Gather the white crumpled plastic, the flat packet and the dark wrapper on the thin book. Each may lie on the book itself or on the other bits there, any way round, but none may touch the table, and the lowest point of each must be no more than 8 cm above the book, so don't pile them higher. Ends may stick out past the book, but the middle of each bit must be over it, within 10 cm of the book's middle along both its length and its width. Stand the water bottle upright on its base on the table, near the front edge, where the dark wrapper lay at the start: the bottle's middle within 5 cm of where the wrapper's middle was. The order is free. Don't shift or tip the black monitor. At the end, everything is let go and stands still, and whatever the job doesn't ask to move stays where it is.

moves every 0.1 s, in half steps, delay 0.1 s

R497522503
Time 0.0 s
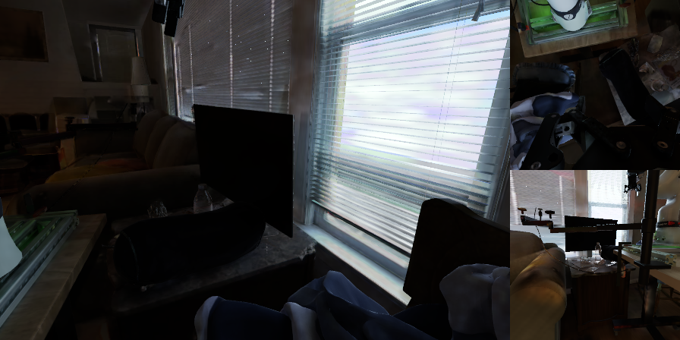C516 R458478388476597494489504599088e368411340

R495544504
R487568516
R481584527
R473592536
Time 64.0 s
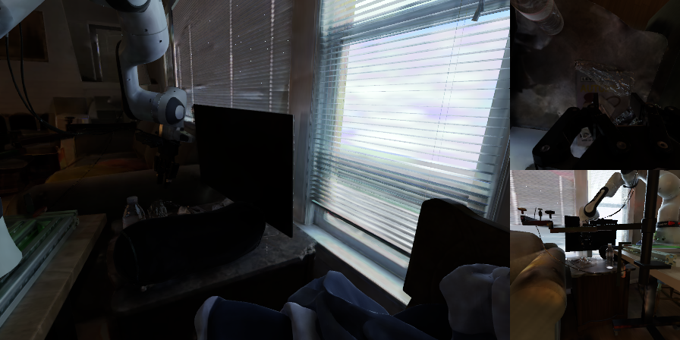C516 R415586485481598490428494569052e425447400

hold
hold
hold
hold
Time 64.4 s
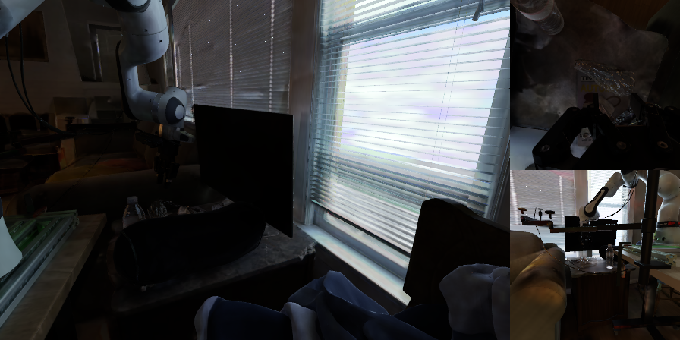C516 R415586485481598490428494569052e425447400

hold
hold
hold
hold
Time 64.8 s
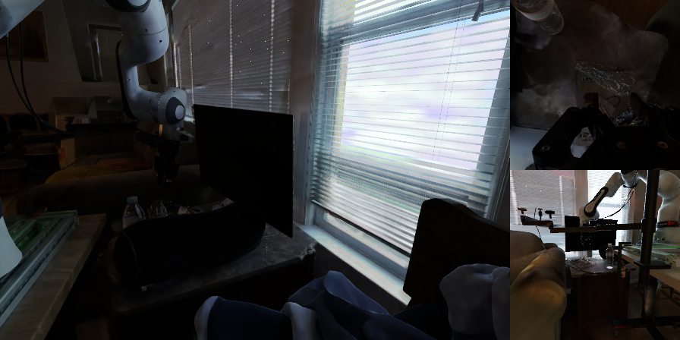C516 R415586485481598490428494569052e425447400

done
